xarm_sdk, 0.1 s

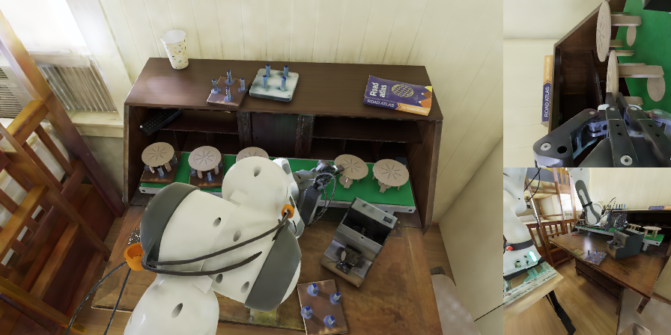R 594 -471 161, 39 -91 -12, -4 11 -99, 6. Camera -18 -202 947, 64 -1 -77, -6 -100 -4
arm.set_servo_cartesian([593.9, -471.2, 160.7, -96.8, 0.4, -157.2])
arm.set_gripper_position(62)

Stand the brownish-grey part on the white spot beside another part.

arm.set_servo_cartesian([591.7, -470.2, 158.9, -97.1, -0.1, -157.2])
arm.set_gripper_position(349)
